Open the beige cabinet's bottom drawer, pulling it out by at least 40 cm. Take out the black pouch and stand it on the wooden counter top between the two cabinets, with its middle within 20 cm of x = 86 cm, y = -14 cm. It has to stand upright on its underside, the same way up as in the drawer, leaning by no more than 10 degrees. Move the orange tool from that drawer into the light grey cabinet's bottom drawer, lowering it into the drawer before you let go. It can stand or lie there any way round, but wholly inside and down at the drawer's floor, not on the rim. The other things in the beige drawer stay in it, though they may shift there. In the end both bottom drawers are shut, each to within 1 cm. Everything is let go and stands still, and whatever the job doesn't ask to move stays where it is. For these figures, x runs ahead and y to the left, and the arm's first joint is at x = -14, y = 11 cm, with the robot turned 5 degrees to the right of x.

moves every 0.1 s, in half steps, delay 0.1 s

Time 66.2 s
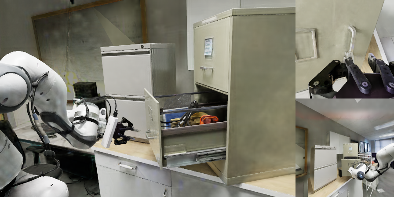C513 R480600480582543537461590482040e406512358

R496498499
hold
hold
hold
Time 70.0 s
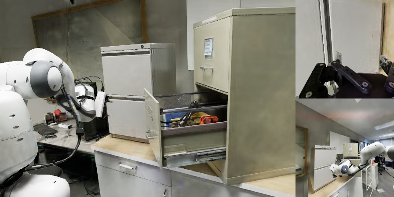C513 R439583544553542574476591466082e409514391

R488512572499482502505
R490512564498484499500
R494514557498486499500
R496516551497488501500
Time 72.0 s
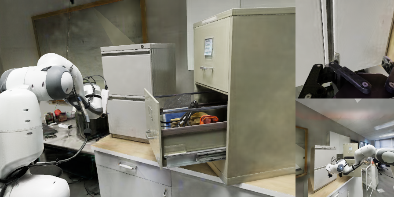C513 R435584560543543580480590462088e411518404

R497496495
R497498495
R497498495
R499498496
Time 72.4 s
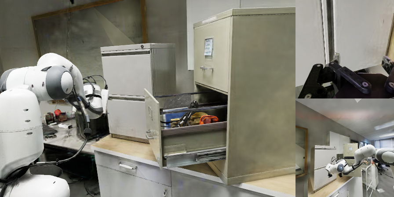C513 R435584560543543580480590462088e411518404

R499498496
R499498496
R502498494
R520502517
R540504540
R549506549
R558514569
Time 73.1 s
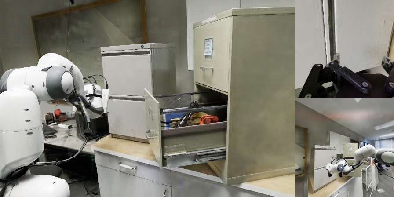C513 R437583561543542580479591464088e412519405

R562522581
R556522581496496499500
R547526582496496499500
R539526582496496499500
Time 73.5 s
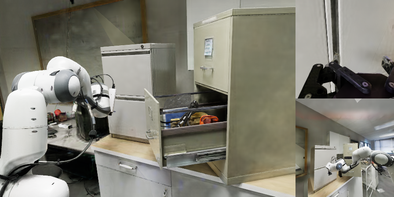C513 R445584569544542580479591464088e415523412

R529524574
R525522567
R520520557
R518520550
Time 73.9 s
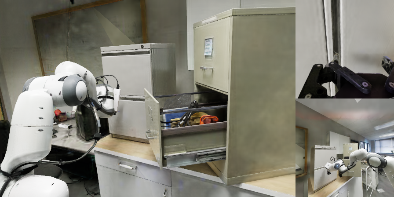C513 R450586576544542579479591464088e418528419

R517518545
R516518543
R513518538
R511518533
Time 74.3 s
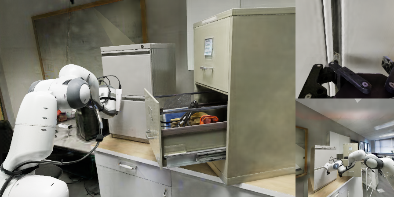C513 R452588581544542580479591464088e419531423

R508516528
R509512524
R510514522
R508516520
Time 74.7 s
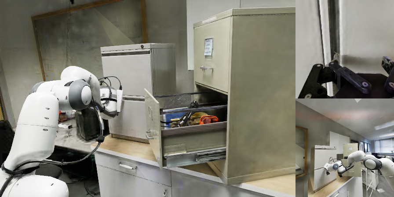C513 R452590582543542580479591463088e419533425

R507520519
R505524516
R506528514
R504526514
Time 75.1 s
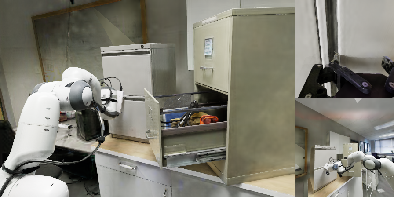C513 R453591583543543579479590463088e420534426

R504522514
R505522512
R505522512
R505522512
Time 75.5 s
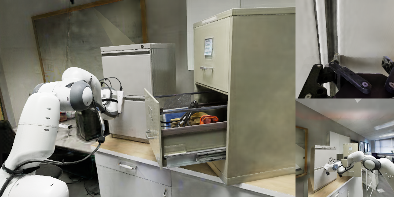C513 R453591583543542580480591463088e420534426

R505522512
R503522511
R501522509
R500522506
R501522504
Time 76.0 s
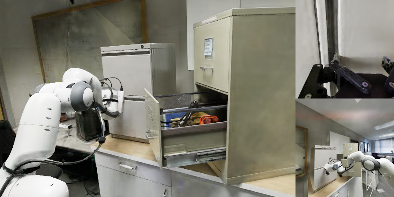C513 R453591584543542580480591463088e420535427

R499522502
R499522502
R499522502
R499522502
R499522502
R499522502
R499522502
R498552499
R498582499
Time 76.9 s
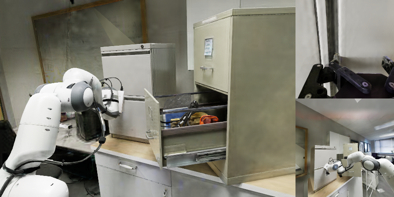C513 R453591584543541580480591464088e420535427

R496594499
R493592489495500503500
R489592482492500504500
R483592474490502505500
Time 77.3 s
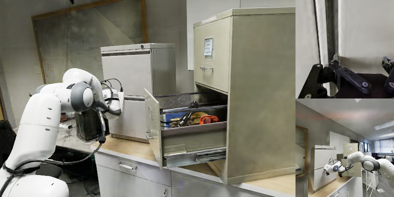C513 R454591585543537582483593467088e420536428

R478592464487502506500
R472592451486502506500
R465592438486502506500
R456592421486502506500
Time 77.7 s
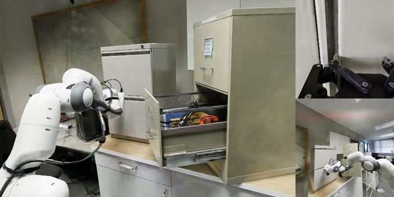C513 R454591585543536583483593468088e419535427

R448592406485502508500
R439592388483502507500
R444592398483502507500
R440592393483502507500
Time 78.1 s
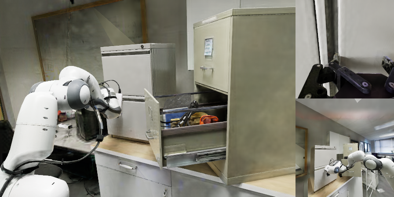C513 R451591580543535583483594469088e418532424

R435592383483500507500
R441592395483500507500
R436592385482500509500
R444592400483500507500
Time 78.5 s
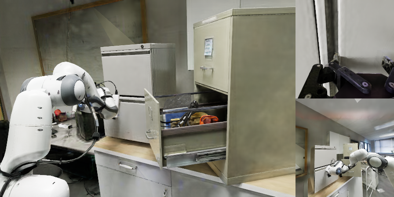C513 R447591573544535583483594469088e415527418

R437592388483500507500
R445592403483500507500
R437594389483500507500
R443592402483500507500
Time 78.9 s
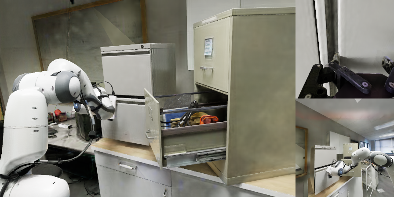C513 R444591566544535583483594469088e414523413

R448594408483500507500
R439594394483500507500
R446594407483500507500
R437594389483500507500
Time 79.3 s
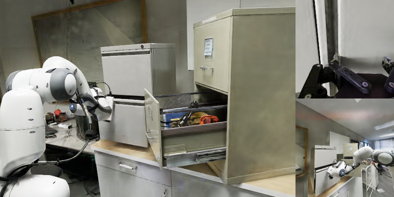C513 R441591560544535583483594469088e412520408

R443594402485500508500
R442594400485500508500
R433594386483500507500
R440594399483498507500
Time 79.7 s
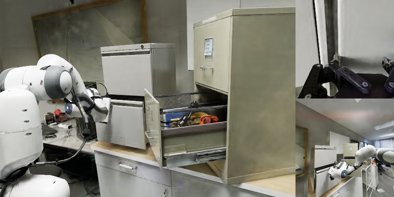C513 R438591554544535583483594469088e411517402

R432594384483498507500
R440594399483498507500
R439594394484498505500
R432594384484498505500
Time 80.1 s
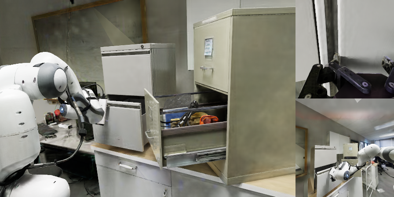C513 R434591547544536582482593469088e410515396

R439594396484498505500
R445594409484498505500
R438594398483498507500
R437594396483498507500
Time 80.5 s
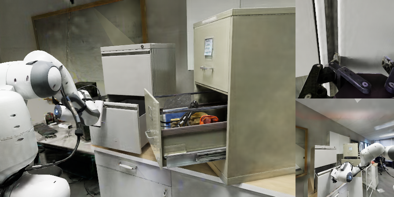C513 R431591541544535583483594469088e408513390

R443594404483498507500
R435594393483500507500
R442594406483500507500
R435594395483500507500
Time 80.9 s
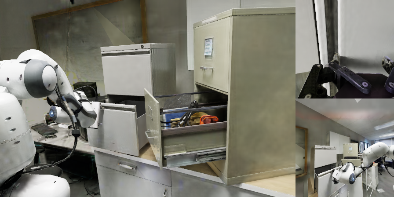C513 R428591535544535583483594469088e407512385

R441594408483498507500
R440594405483498507500
R440594405483498507500
R444596413483500507500
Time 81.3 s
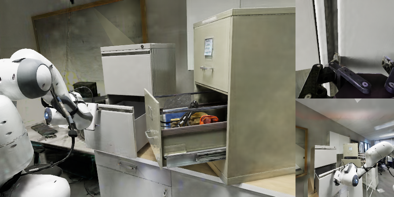C513 R425591529544535583483594470088e406511379

R448596420483500507500
R453596430483500507500
R457596438481498507500
R463572450481498507500
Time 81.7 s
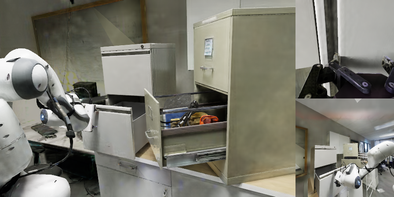C513 R423591526544535583482594470088e405511376

R469550459481498507500
R469522461482498505500
R470494461482496503500
R460484441487496502500
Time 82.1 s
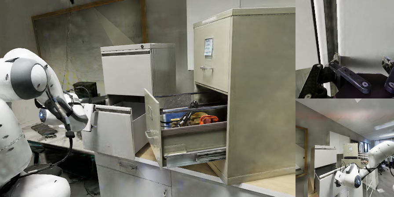C513 R422591525544538581480593468088e405511374

R458476428489496501500
R465472419495498496500
R469444412497498495500
R472416409498500493500
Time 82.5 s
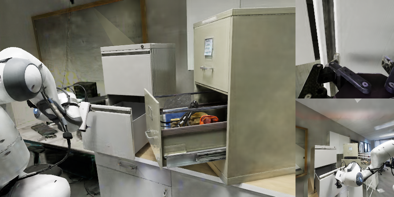C513 R416589520541543580477590463088e404511368

R482424425501500492500
R490444440501500492500
R498474453501500492500
R503492465498502493500
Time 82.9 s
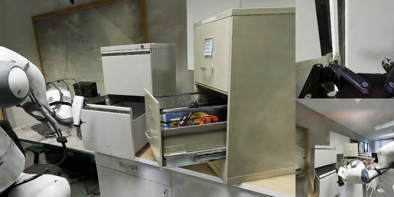C513 R413580513541542581478590464088e403512358

R502498473497502495500
R502496475497500495500
R503492478498500493500
R504490482
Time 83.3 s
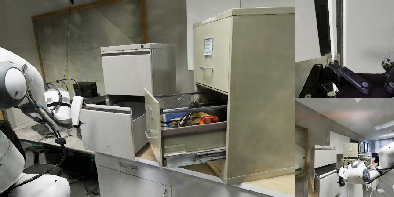C513 R413581511541543580479590462088e402513355

R504492489
R504496495
R506500500
R505502504
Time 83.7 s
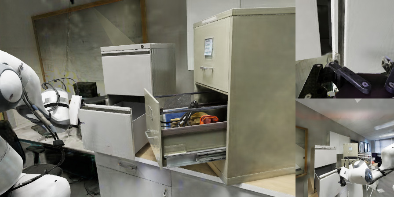C513 R412579509542542580481591462088e402513352

R504502506
R503502505
R501502504
R500502506
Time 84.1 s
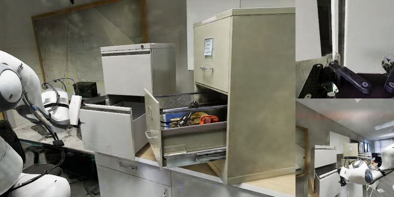C513 R413579509542542580481591463088e402513352

R498502506
R498502506
R498500506
R498500506
R500498506
R501498504
R499496504
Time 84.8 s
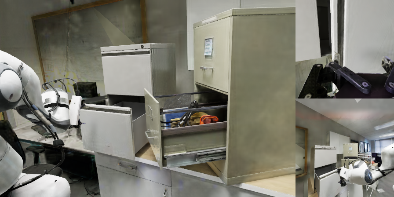C513 R413580509542542580481591462088e402513352

hold
hold
hold
hold
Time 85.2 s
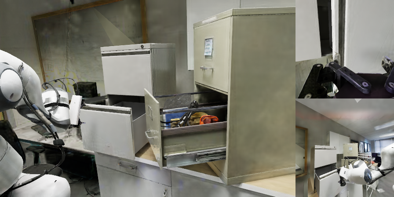C513 R413579509542542580481591462088e402513353

hold
R509474497505514510500
R516446495511526518500
R521422492516536522500
R523408486518538523500
R524404483520540523500
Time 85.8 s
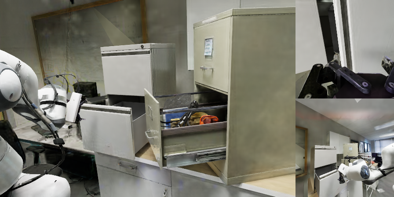C513 R416573510549543576467590470088e401513352

R525402481519540525500
R525404481519540525500
R524406483519542527500
R535414484519542527500
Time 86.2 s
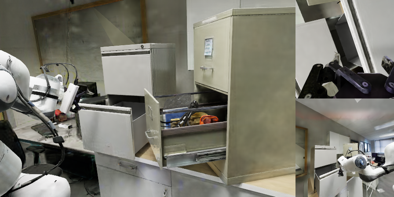C513 R420559508559544568451586487088e400514349

R546420487521542528500
R564436489519540525500
R580450492519538525500
R577466495517532520500
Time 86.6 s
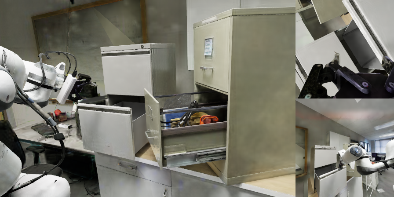C513 R427547505566546559439579506088e400514349

R585478498515528519500
R589484497513526519500
R597484498513528519500
R574486498510522514500
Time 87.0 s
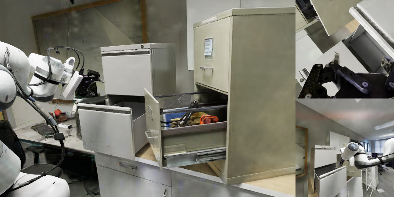C513 R439544504570549552434573519088e399514351

R574486498510522514500
R578488498512522514500
R592486496513526517500
R575486497511520512500
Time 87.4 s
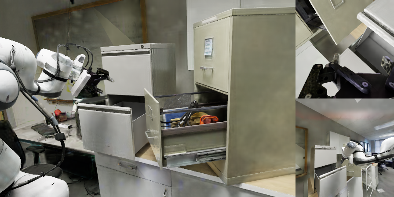C513 R451542503571552547432567529088e400513354

R576486499510522514500
R580486498512522514500
R591484498513526517500
R576486499511522512500
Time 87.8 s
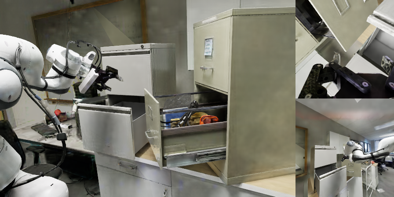C513 R462541502572555542431561539088e401512357

R578486500511522512500
R582486499510524514500
R594484496512526516500
R576486497511522512500
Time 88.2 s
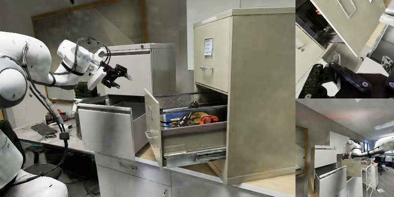C513 R474539501572558537431554548088e403512361

R580486498511522512500
R582486499510524514500
R594484496512526516500
R576486499509522511500
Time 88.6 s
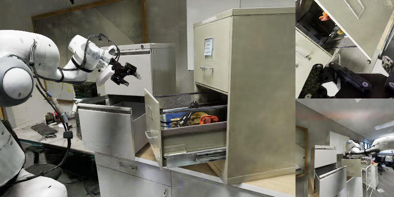C513 R485538500572562532433547558088e405511365

R580488498511524512500
R585492498510526514500
R592492496512528516500
R600496494513532517500
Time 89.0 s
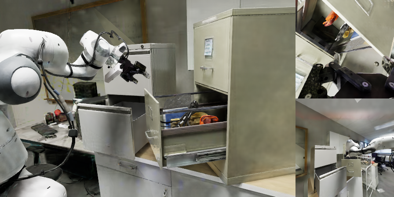C513 R497537499570566527437540566088e408511371

R605500494513534517500
R594504494513532517500
R592512494513534517495
R591518491515536519495
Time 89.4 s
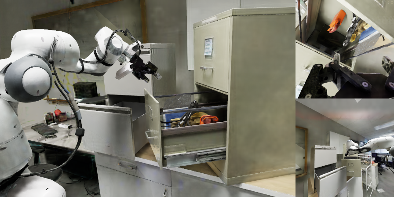C513 R510538497567571522444530577088e412512378

R578518491512532516495
R579524490513534517500
R581530488515536519500
R569526488512532516500
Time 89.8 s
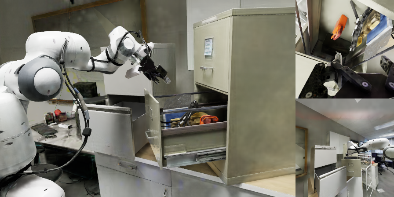C513 R521543496562576516453520586083e417513385

R574530486512534516494
R578534485513538519494
R569528488512534516495
R576530486512534516500
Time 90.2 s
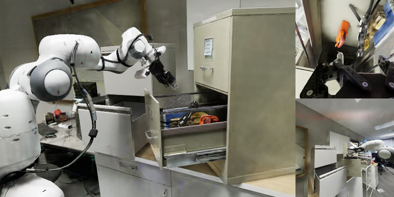C513 R531549494556582512466510593077e422515391

R578534485513538517500
R569526486512534514500
R573532488512534514494
R575538488512534516494
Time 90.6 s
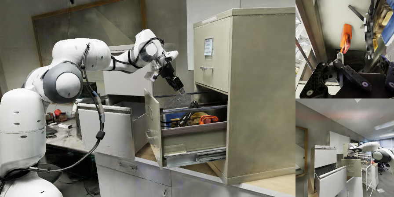C513 R541555491550586509479501598076e428519398

R566530490508530513495
R568536492508530513500
R564538497507528511500
R559538498508526509500
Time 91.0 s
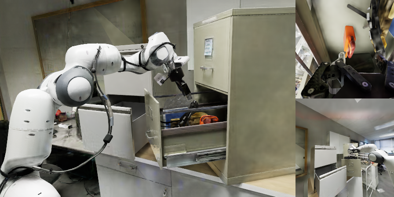C513 R549562490543590508492495600071e435523403

R545524498504520506500
R539518498503518503500
R532512498503516503500
R528512496503516503500
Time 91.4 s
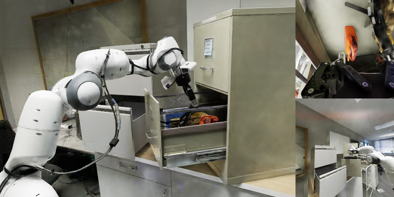C513 R555568491539592508500492600071e440528407

R527510494501516503500
R525510493501514503500
R525508493501512503500
R523506493501512503500
